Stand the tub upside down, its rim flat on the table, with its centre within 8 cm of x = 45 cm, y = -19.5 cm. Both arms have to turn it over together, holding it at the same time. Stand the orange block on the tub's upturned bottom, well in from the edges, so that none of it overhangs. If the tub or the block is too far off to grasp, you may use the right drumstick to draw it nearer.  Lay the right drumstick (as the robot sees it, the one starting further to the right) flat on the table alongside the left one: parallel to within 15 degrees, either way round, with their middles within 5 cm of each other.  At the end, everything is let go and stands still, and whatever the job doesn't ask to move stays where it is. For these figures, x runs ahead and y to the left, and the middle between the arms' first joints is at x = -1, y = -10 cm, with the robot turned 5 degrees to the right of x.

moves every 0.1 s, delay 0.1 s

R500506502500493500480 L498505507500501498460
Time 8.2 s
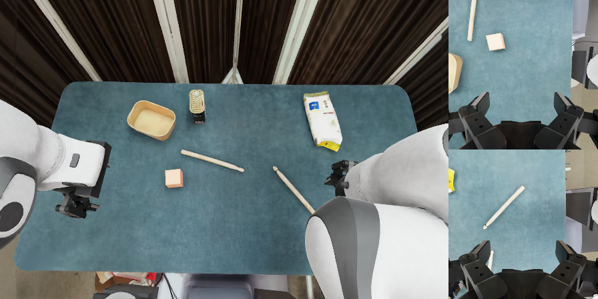C570 R555641263499600501488501401085e544560144 L431643273503600500491500400085e418560157

R501511504500485500480 L497510514500502496460
R503525509500470499484 L493524532499505491464
R504533513500459499493 L491532545498507488475
R503539515500455500500 L488537555498508485484
R504537515501453500500 L489536556499508485494
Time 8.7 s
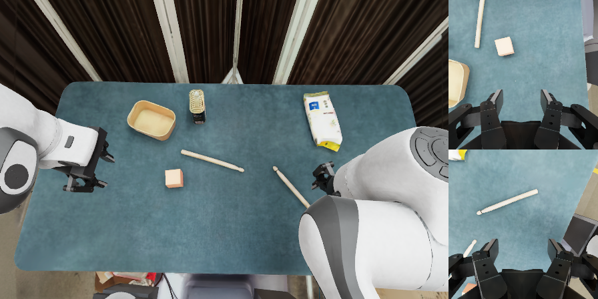C570 R555652267500600501539501408065e549557151 L427654287517599498483500401048e417555174

R505536515501453500500 L489534555500508484500
R504537514500453500500 L489536554501508484500
R504538515500453500500 L488537555501508484500
R504538515500453500500 L489537555501508485500
R505537515500454500500 L490537553501507486500
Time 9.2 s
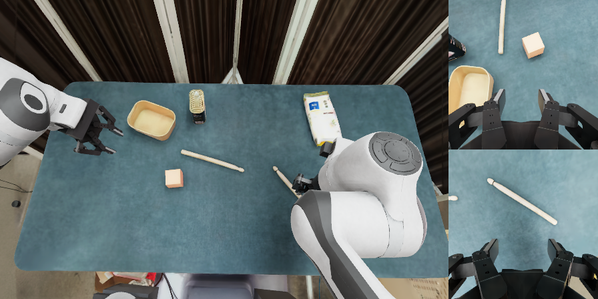C570 R557672274500600500597500474065e556553169 L421674314543590494470508405045e419556217

R505538515500454500500 L489539551501506488500
R505540517500460500500 L490541545501504491500
R504543517500466500500 L492542542501503493500
R504547518500474500500 L495531528501502495500
R504549519500481500500 L497519518500501497500
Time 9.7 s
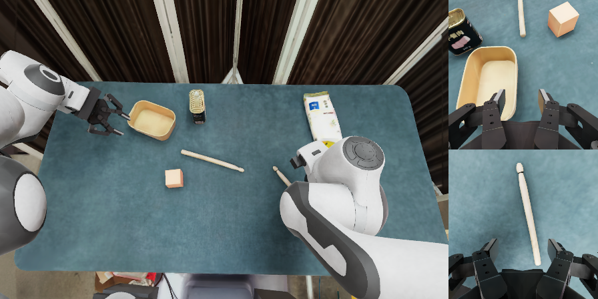C570 R559693281500600500588500548065e553553194 L415696337557582491464515408045e419575249

R504538515500488500500 L499503508
R501525511501494501500 L501499503
R499507505
R501501502
hold
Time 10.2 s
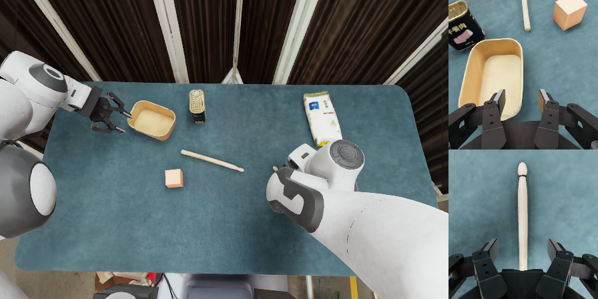C570 R560707286500600500579500561065e544558213 L415698340558581491464516408045e417580254

hold
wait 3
R501506499 L506509500
R501513498 L513518499
R502523498500499499500 L521530498
R501528499 L524533497501501500500
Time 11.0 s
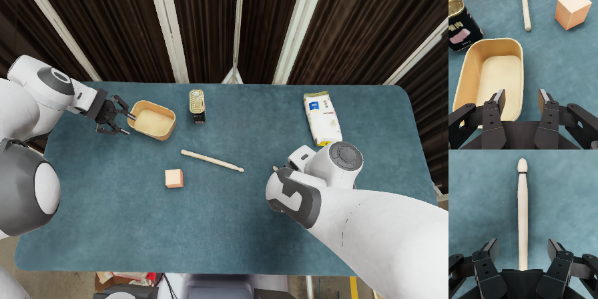C570 R560711285500600500579500561065e543559215 L418703339559581490464515408045e418582255

R501520500 L517523498
R501509501 L508512499
R500500502500500501460 L501501500500500500460
R499500500500500501460 L500500500500500500460
R499500500500500500460 L501500500500500500460
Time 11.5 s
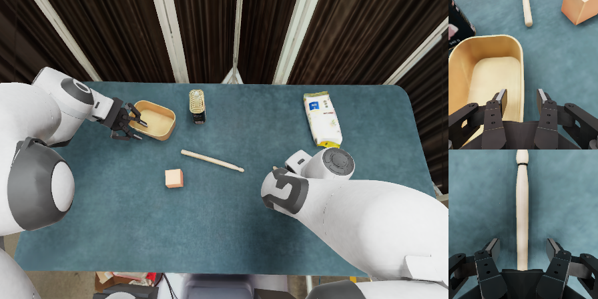C570 R561718285500600500579500562057e541563222 L425712338558581490464516408035e420585258

R500500500500500500460 L500500500500500500470
R500500500500500500460 L500500500500500500480
R501500500500500500466 L500500500500500500490
R501500500500500500476
R501500500500500500485
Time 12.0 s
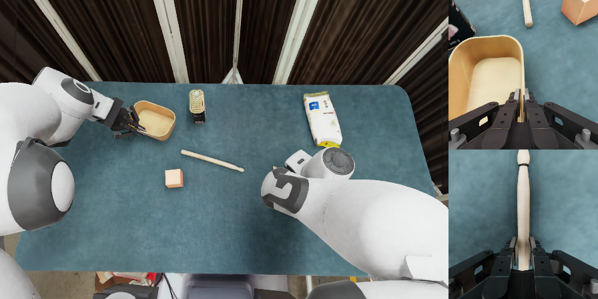C570 R561718285500600499578500562014e542563222 L425712338558581490464516408004e420585258

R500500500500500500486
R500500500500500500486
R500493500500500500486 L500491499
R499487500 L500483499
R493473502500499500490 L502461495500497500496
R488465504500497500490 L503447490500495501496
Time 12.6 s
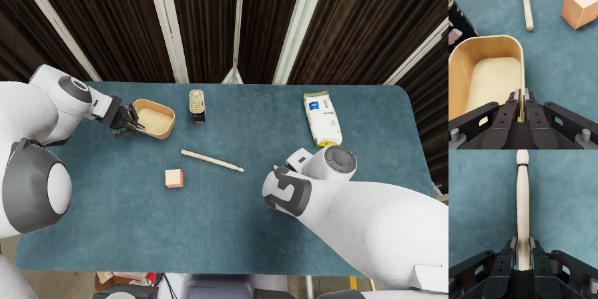C570 R560714286500600500578500562014e542562220 L425707339559580491465516408004e420581254

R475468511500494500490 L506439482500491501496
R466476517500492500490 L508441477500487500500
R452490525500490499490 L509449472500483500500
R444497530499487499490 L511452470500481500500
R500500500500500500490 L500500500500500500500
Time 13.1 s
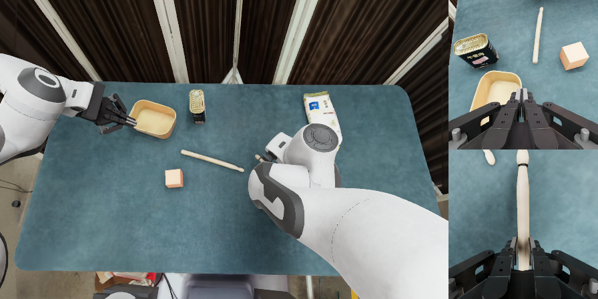C570 R543702294500600500567500574014e541558211 L428678329559580505487515402001e421563233

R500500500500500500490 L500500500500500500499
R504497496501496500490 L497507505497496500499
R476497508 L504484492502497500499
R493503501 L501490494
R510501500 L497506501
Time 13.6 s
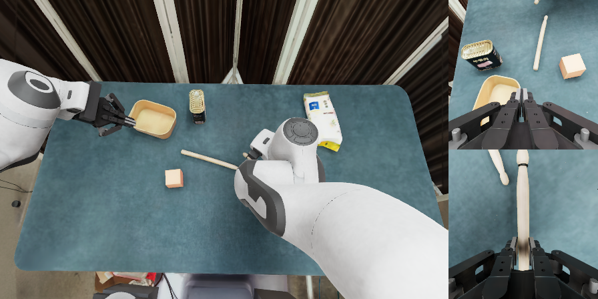C570 R538702296501600500565499576014e539558212 L429674328559580508491516402001e421559226

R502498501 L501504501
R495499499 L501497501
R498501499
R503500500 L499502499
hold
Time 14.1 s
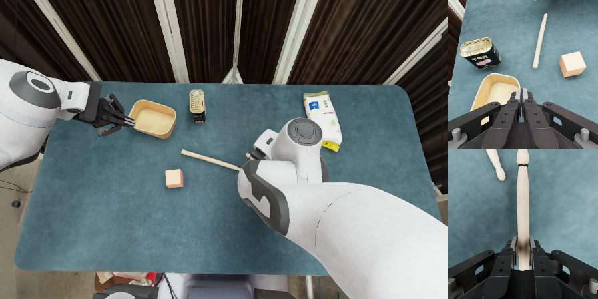C570 R539702296501600500565499576014e539558213 L429675328559580507491516402001e421559227

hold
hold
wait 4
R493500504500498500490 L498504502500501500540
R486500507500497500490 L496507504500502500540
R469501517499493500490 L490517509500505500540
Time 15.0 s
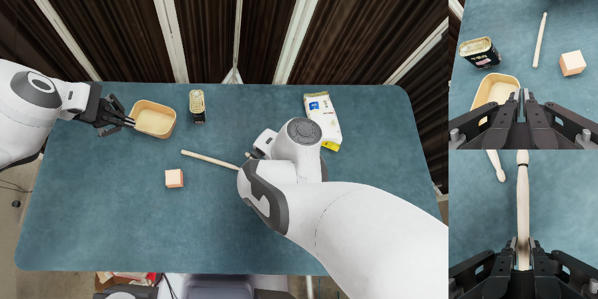C570 R538701297501600501563499577014e539559213 L428676328559581507490516402010e421561229

R458503524499490500490 L486523513500507500531
R446503531499488500490 L482532518499509500521
R444503532499487501490 L481534520499510500512
R445502532499487501490 L482530519500509500500
R446502533499488501490 L483525517500507500500
